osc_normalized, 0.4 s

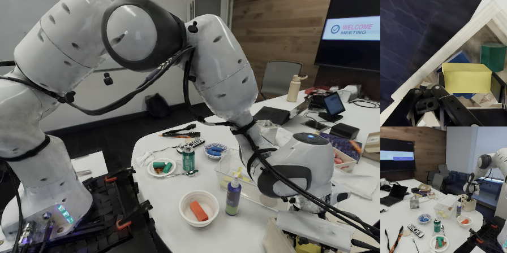R 569 -417 105, 8 -22 -97, -41 88 -23, 59. Camera 136 -516 652, 45 77 -46, 86 -51 -2

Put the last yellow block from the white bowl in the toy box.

[0.001, -0.001, -0.001, 0.000, 0.000, 0.000, 0.46]
